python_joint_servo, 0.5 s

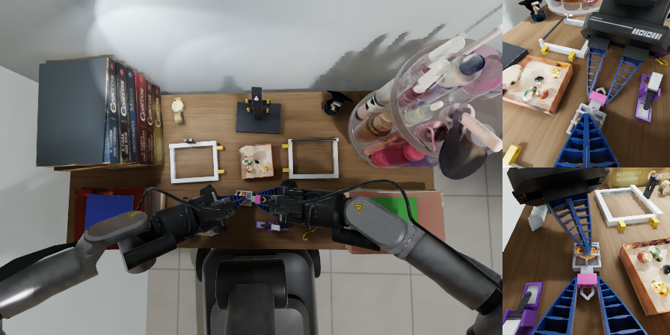R joints -26 -49 61 -86 60 -28 -7, 277 -32 16, 11 82 -57, 99 -13 1, 25. L joints -38 54 -84 -99 8 -2 56, 283 23 34, 26 -78 -57, -95 -31 0, 0. Camera 319 -39 700, 7 4 -100, -5 -100 -5
right.servo_j([-0.450, -0.859, 1.068, -1.509, 1.041, -0.489, -0.124])
right.gripper.move(0.025)
left.servo_j([-0.667, 0.944, -1.460, -1.732, 0.131, -0.042, 0.985])
left.gripper.move(0.000)

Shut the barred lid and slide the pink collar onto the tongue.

right.servo_j([-0.467, -0.843, 1.087, -1.508, 1.056, -0.473, -0.100])
right.gripper.move(0.000)
left.servo_j([-0.669, 0.943, -1.465, -1.731, 0.131, -0.038, 0.984])
